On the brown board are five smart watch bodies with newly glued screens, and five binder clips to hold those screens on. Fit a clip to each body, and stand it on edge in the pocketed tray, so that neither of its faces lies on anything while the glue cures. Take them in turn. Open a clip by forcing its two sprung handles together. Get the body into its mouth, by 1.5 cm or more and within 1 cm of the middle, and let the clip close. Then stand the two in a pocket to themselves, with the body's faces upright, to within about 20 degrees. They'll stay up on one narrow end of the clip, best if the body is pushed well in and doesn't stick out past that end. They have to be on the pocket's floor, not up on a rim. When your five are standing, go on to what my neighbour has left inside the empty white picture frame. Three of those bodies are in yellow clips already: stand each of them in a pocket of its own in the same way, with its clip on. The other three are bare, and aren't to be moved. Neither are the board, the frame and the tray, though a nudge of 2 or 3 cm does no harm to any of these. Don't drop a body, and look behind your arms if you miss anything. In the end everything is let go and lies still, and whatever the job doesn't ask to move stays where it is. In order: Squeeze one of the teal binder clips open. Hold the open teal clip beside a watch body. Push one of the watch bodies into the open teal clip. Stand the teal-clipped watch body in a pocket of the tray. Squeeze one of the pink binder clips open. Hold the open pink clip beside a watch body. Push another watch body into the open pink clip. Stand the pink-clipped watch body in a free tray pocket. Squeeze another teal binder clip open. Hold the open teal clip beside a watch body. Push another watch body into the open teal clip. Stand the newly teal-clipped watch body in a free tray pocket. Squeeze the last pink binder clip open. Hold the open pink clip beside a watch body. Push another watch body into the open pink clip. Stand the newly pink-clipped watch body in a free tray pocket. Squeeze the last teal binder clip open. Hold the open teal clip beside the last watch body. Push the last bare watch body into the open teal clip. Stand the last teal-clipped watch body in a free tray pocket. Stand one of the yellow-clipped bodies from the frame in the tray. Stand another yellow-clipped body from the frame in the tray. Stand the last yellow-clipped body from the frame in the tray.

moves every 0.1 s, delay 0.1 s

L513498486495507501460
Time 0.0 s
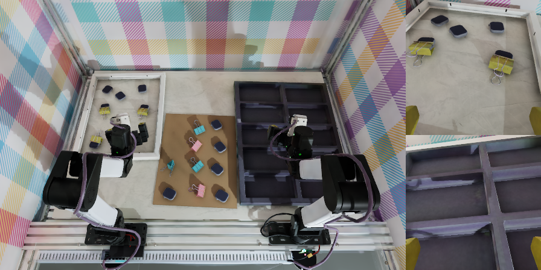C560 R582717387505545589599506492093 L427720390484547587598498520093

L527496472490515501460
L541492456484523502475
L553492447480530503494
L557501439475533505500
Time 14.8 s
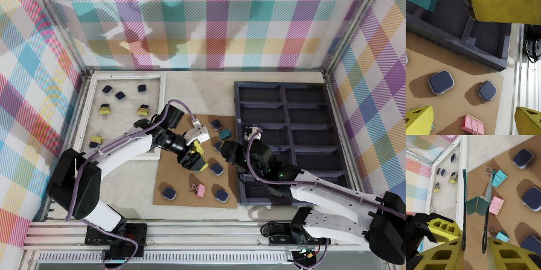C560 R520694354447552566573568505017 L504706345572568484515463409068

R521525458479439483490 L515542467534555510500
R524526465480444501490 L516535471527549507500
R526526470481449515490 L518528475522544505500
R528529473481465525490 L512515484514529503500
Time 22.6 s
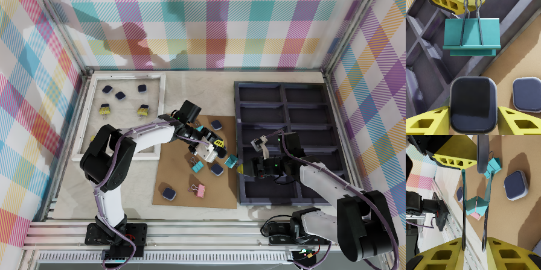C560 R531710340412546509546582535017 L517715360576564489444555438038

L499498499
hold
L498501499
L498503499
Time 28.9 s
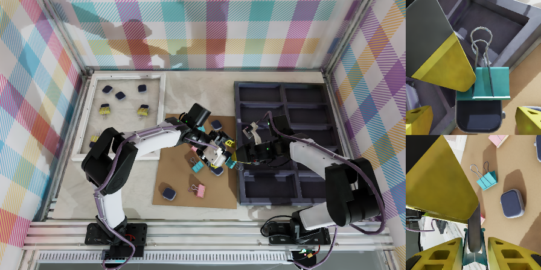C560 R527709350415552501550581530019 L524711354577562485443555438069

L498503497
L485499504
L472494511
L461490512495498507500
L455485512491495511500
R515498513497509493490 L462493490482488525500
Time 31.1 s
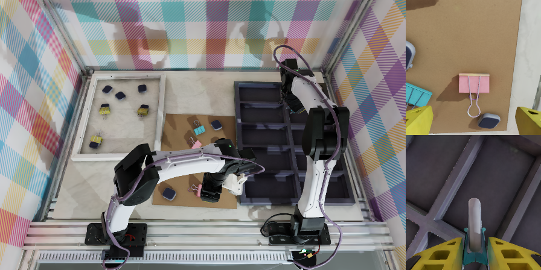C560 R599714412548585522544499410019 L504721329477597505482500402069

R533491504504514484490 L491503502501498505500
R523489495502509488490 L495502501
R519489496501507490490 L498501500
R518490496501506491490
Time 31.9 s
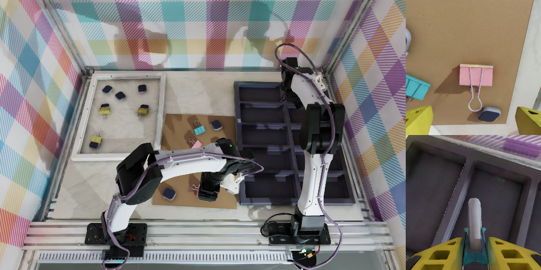C560 R607713414562577518530498405019 L501721330472596505485501401069

R503501499
R501503498
R500504499
R499503499
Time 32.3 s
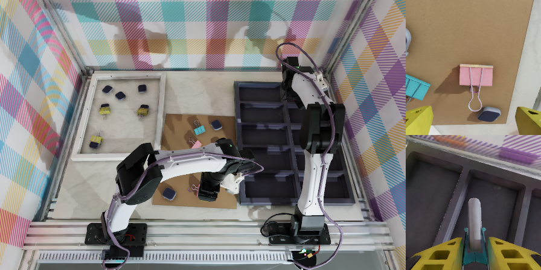C560 R609712414564575517529496404019 L501721330472596505485501401069

R499502499
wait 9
R501515503502500500490 L503516502500501499500
R502528506504501500490 L506531505501501498500
R503537504503501500490 L499540503
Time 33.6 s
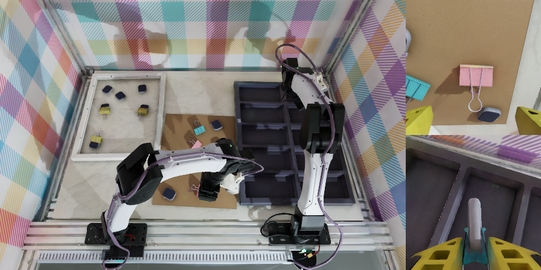C560 R609715413564575515529494404019 L501723330472596505485501401069

R503538506503501500490 L491541502500501499500
R503530507503501500490 L494529502500501499500
R502521508504500500490 L501519504
R501513508505500500490 L506515504500501498500
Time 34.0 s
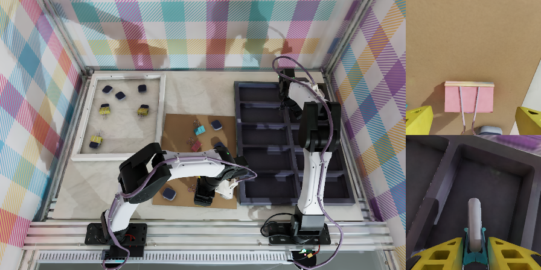C560 R609726412565575513528492404019 L497733329468595504486499401069

R501510507504500500490 L503515502499501500500
R501507507503500500490 L501513501
R500506506503500501490 L502508502
R500506506503500501490 L503503503
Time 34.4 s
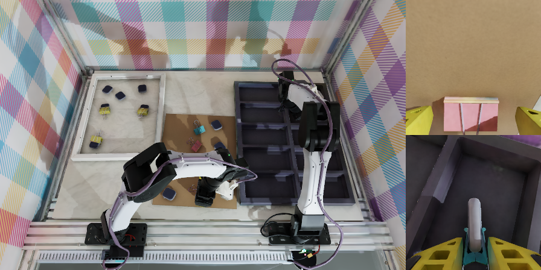C560 R609728412565575513528493404019 L497737329467594503486498401069

R500506506503500501490 L503502503
R501506506503500500490 L503502503
R501506506503500500490 L503502502
R500506506503500501490 L502502501
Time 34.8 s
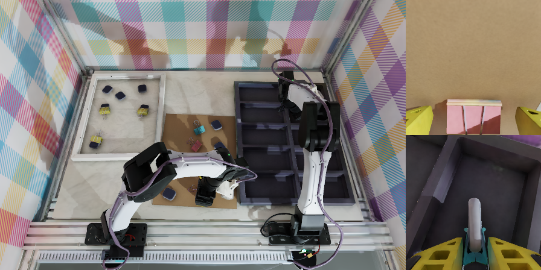C560 R609728412565575513528493404019 L498737330468595503485499401069

R500505506503500501490
R500505506503500501490
R500505506503500501490
R500505506503500501490 L498501499
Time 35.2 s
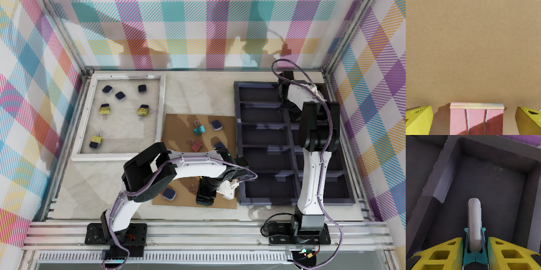C560 R609728412565575513528493404019 L498737330469595504485499401069

R500505506503500501490 L498501499
R500505506503500501490
R500505506503500501490
R500505506503500501490
R500505506503500501490
R500505506503500501538 L500500500500500500480
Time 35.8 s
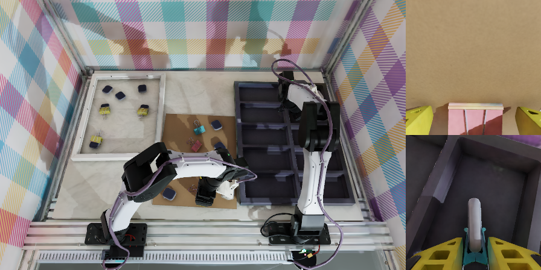C560 R609728412565575513528493404019 L498737330469595504485499401069

R501505506503500501538 L500500500500500500480
R500505504502500501523 L500500500500500500483
L500499500500500500493
R498499499 L500500500500500500491
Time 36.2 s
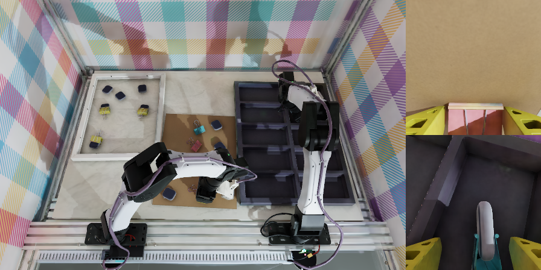C560 R610730413565574516528496404056 L498737330469595504485499401045

R498499499 L500500500500500500494
R495484498 L500500500500500500488
R492468497 L500500500500500500489
R483453493501499500506 L502483501501500498489
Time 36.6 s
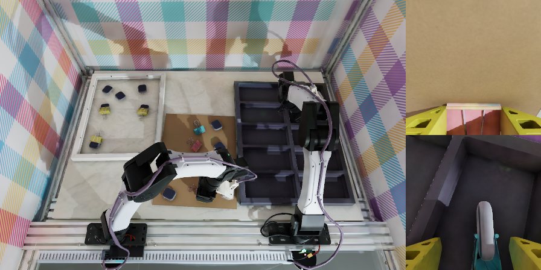C560 R610730413565575515528496404056 L498737330469595504485499401042

R476438490503498500506 L504466502503500495490
R455439479509493499500 L502450509499492494490
R439443469514490499500 L501434515495484492490
R430454459517488499500 L502440529489467486490
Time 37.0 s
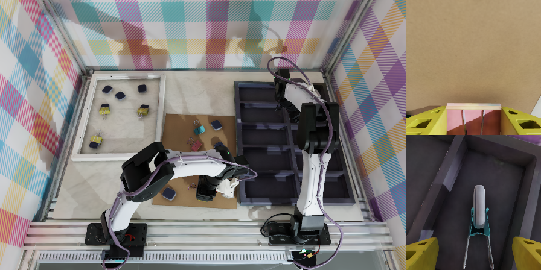C560 R602723409563575518533495406061 L499733332470595503487499401041

R430463464521488499500 L498455535483455482490
R434467468523489501500 L496469535478448480490
R437466470524490502500 L502476533476446478490
R437464470525490504500 L511478533474446476490
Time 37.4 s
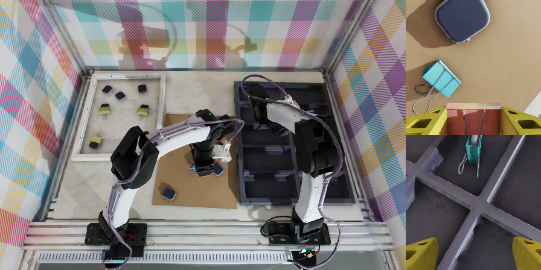C560 R577719393557574536550504413061 L497723348492598483530486405041

R436464470526491505500 L517482534472446474490
R436465467525491507500 L519484537470446472490
R437467466523491509500 L521481542470446469490
R438468465522491511500 L525479546473451468490
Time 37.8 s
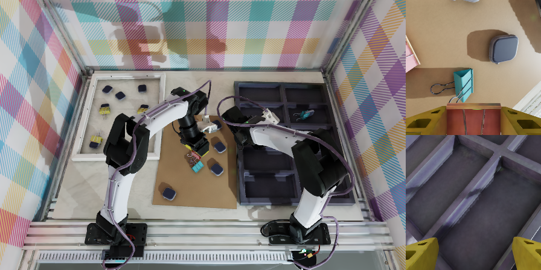C560 R553715382546568557563520425061 L496721361527590465568456442041

R439468465521492512500 L527476547476456468490
R439469464520492513500 L527478533484471475490
R439470463519492514500 L524479519491484482490
R439470463518491516500 L520482508495493488490
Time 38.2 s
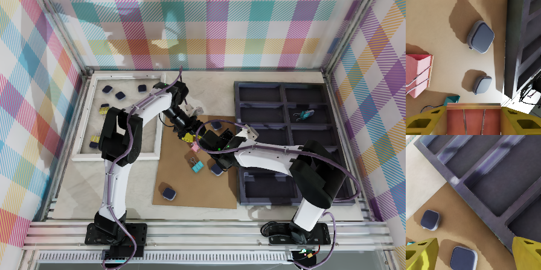C560 R530712369528563572572536440061 L498719373559573467573433483041

R439470464517491517500 L517485503497497491490
R439473471515491518500 L515487503499498492490
R438476477514492518500 L513488503500499493490
R455485500511496514500 L511490503500499494490
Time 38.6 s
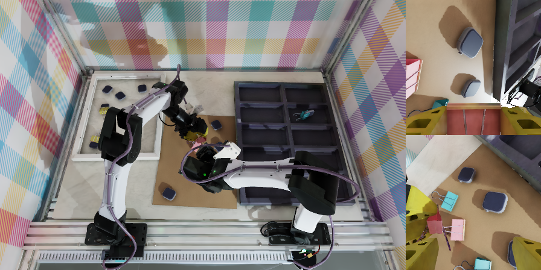C560 R510709356508557581574551456061 L501717373564569467570429489041

R471492519509499510500 L508492502500500496490
R487490522507501507500 L505495502
R493487517506502505500 L502498502
R494486507505500503500
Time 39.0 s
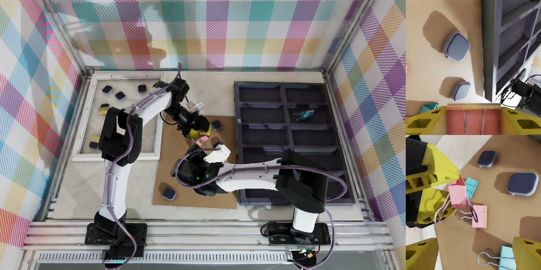C560 R502710358501553585570560461061 L503715374568566467567426489041

R496488503504500501500
R497489502503500501500
R499490501
R499490501
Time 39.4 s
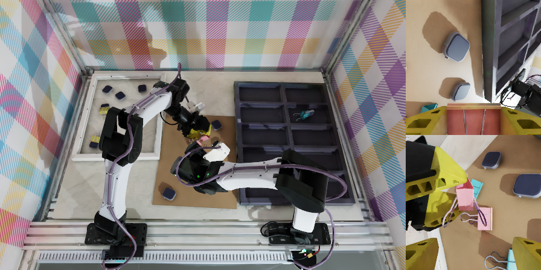C560 R501710359500552585569562462061 L504715374568566467567426489041

R499490501
R499491501
R498492501
R498492500
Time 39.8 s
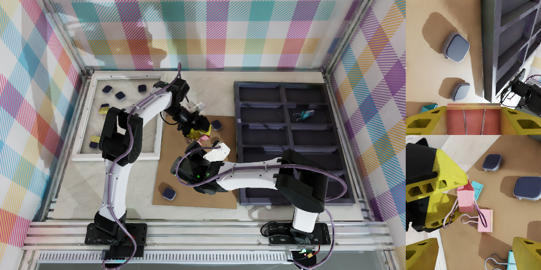C560 R501709359501551586569561462061 L504715374568566467567426489041

R497493500
R498494500
R498495500
R499496500
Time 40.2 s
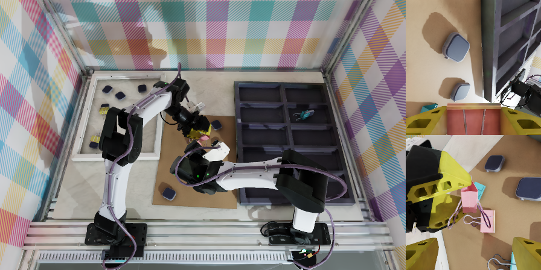C560 R501708360501551586569562463061 L504715374568566467567426489041

R500497500
R500497500
R500498499
hold
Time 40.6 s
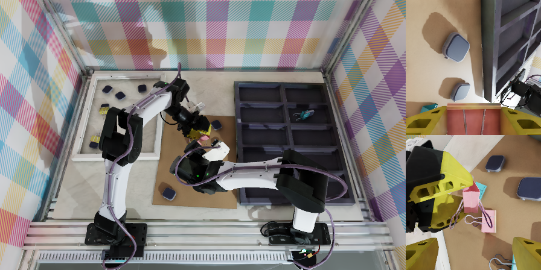C560 R501708360501550586569563463061 L504715374568566467567426489041

hold
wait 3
R497503509
R493505518499499501500
R495509523498500500500
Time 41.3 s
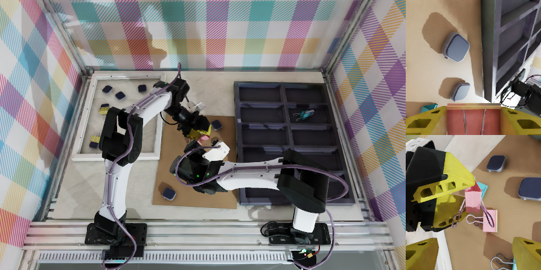C560 R500707360500550587568563464061 L504715374568566467567426489041

R498516524
R498521516497500498500
R496524507496499497500
R495523503496498497500
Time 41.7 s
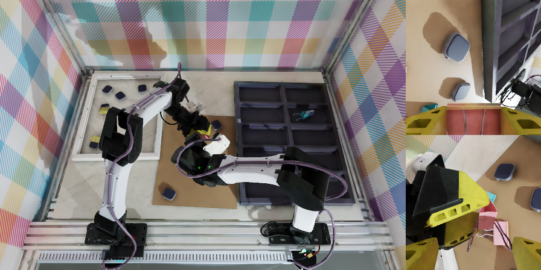C560 R501705366501549587566565463061 L503715374568566467567426489041

R496520502496498498500
R496519502496498498500
R496519502496499498500
R497517501497499498500
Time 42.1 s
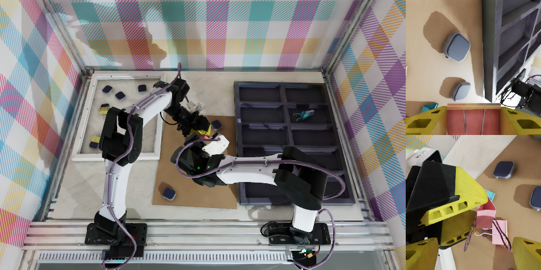C560 R500707366500550587567564463061 L503715374567566467567426489041

R499511502
R500503502
hold
hold
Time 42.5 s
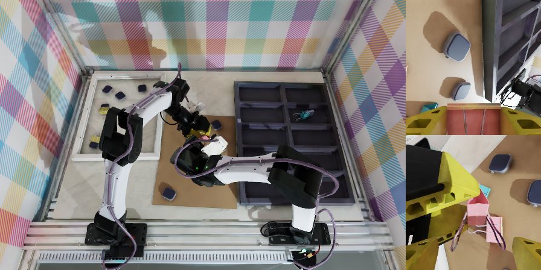C560 R499711366500552586568562462061 L503715374567566467567426489041

hold
hold
R501500499500500499477
R501500500500500499477
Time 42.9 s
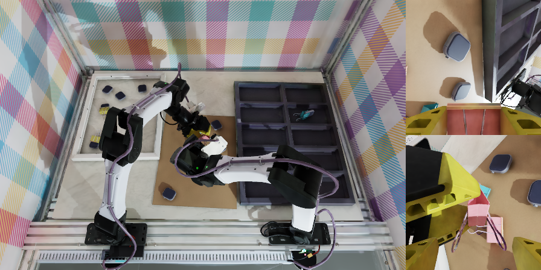C560 R499711366500552586568563462056 L503715374567566467567426489041

R500500500500500500488
R499498500
hold
hold
R499498500500500501460 L501500499500500500533
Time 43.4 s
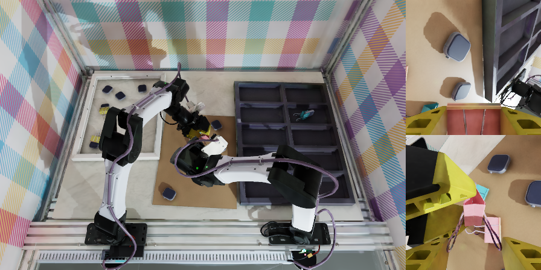C560 R500711366501552585569562462043 L503715374568566467567426489041

L501500499500500500533
R500499500500500500474 L501500499500500500520
R500499500500500500485
R501499500500500500485
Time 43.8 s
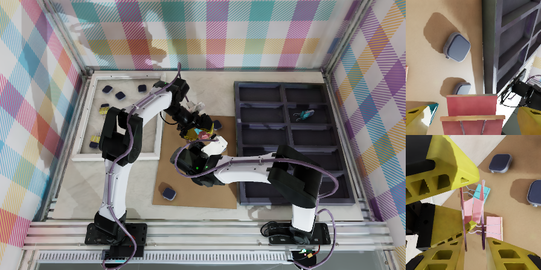C560 R499711366500552585568562462016 L503715374567566467567426489073

R501500500500500500485
R501500500 L488488505
L475476510
L462472503508507498496
L451476493515514497500
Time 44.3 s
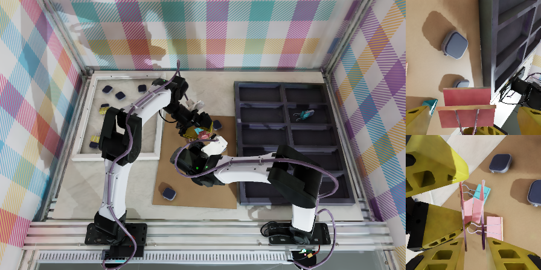C560 R499711366500552586568562462016 L501711376567566467566426487072

R505498487492490504490 L451493469529530495500
R509496475485480508490 L456500450543543492500
R514492461482466513490 L459503443553554489500
R511485454482456519490 L463506449560560486500
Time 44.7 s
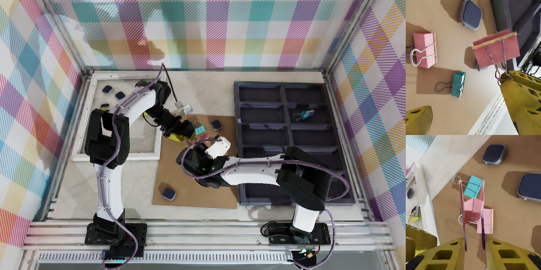C560 R502712362490559580570561463016 L486713366562570465555429457070

R504485450489448522490 L464510456559561485500
R498487447495443524490 L463515456556559485500
R493487444504440525490 L463516456550556486500
R491482443511438527490 L463515454546555487500
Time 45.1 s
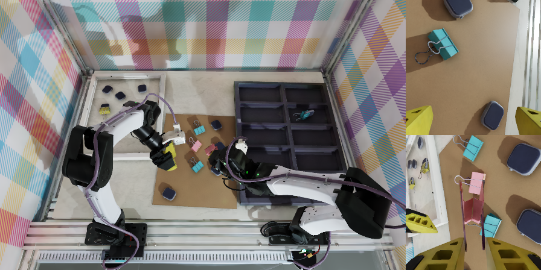C560 R512710350449563559569571483016 L475718347554577466506456410070

R488475446518442527490 L468513459539547490500
R488469450522446527490 L471512461532538492500
R485468461519460522490 L481507478522525494500
R487470473515473517490 L489503492515515496500
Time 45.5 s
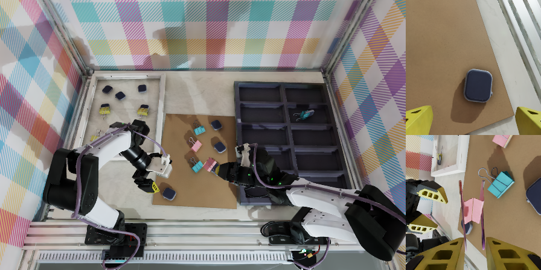C560 R513711339417547532553583517016 L465722331548582469462488408070

R488474482511483513490 L496500502509507498500
R493482487507489509490 L497500502506503499500
R495488489505492506490 L497499501504501499500
R497492490504494505490 L497499500503501500500
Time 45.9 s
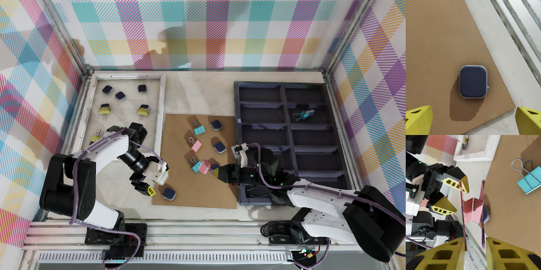C560 R510706335410536522542585532016 L464723331548583471453496412070

R498493492503496504490 L497499500
R499494496502497503490 L498499500
R499495498
R499497500
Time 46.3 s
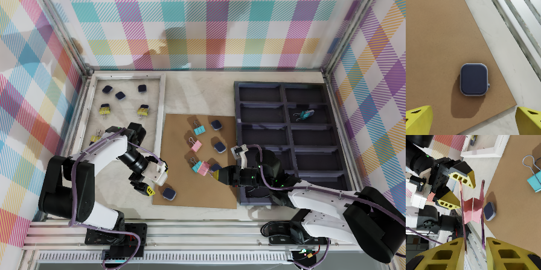C560 R510704333407532519537586535016 L463723331548584473452499412070

hold
hold
hold
L507514505504498499500
L514527511507497498500
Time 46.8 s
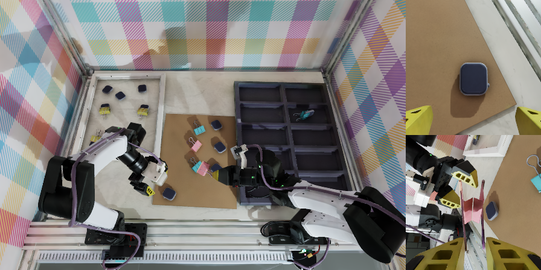C560 R510704333407532519537586536016 L463723331548584473453499412070

L517534503506498498500
L520533497505500497500
L515526496501500498500
L511519499498499499500
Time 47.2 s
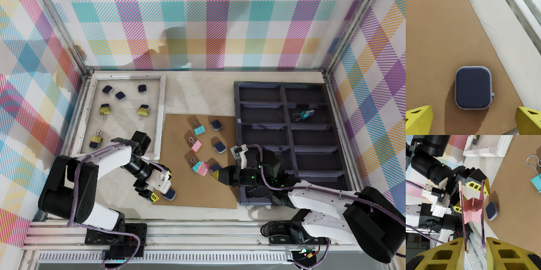C560 R510704333407532519537586536016 L466732329548585477451504413070

L508514503496497500500
L507513501494498500500
L505509499494498500500
L505506498495498500500
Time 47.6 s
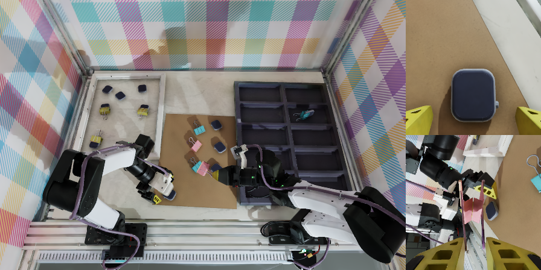C560 R510704333407532519537586536016 L467737329547585476452502412070

L505502499497498499500
L505502499497498499500
L505502499497499499500
L505502498497499499500
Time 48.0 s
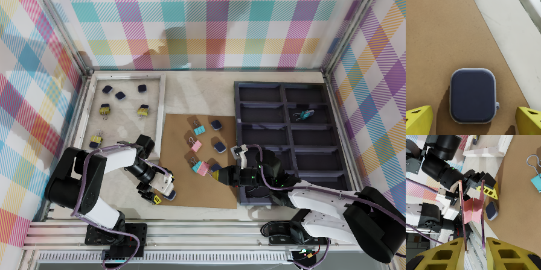C560 R510704333407532519537586536016 L467737329547585475452501412070

L505501498497499499500
L504500499
L503500500
hold
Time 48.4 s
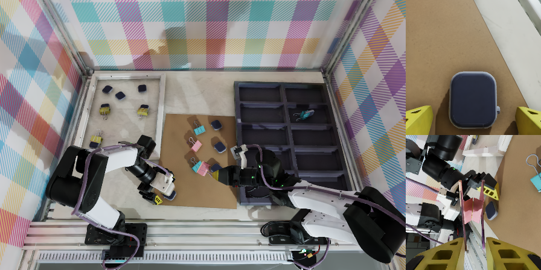C560 R510704333407532518537586536016 L468738328548584474453499412069

hold
hold
hold
hold
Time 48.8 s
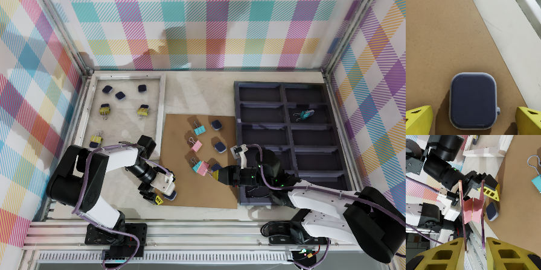C560 R510704333407532519537586536016 L468738328549583473453499412069

L499500501500500501477
L499501501500500501477
L498500500500500501482
L498500500501500501493
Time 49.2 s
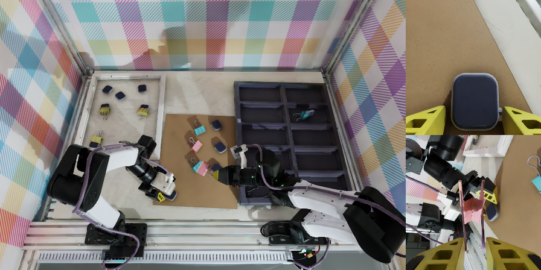C560 R510704333407532519537586536016 L469738328549583473453499412045

L498500500501500501490
L498500500500500501493
L498500499500500501488
L498500499500500501489
